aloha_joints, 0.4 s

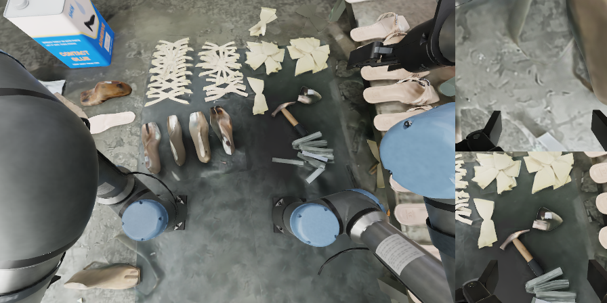R joints -73 -55 -113 -76 82 16, 379 -317 410, 46 -2 -89, -4 -100 0, 88. L joints 52 -73 -133 -70 88 -119, -150 548 130, 11 -3 -99, -98 16 -12, 88. Camera 88 -3 751, 23 2 -97, 2 -100 -2
[0.913, -1.281, -2.324, -1.224, 1.532, -2.080, 1.00, -1.282, -0.958, -1.975, -1.319, 1.425, 0.272, 1.00]

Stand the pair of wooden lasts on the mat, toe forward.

[1.230, -1.366, -2.314, -1.167, 1.517, -1.978, 1.00, -1.282, -0.958, -1.975, -1.319, 1.425, 0.272, 1.00]
